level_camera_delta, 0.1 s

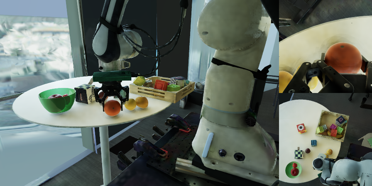R -115 297 685, 0 100 0, -99 0 -12, 69. Camera 325, 0 31 95, 100 0 0

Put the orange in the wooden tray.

R500500500500500500460
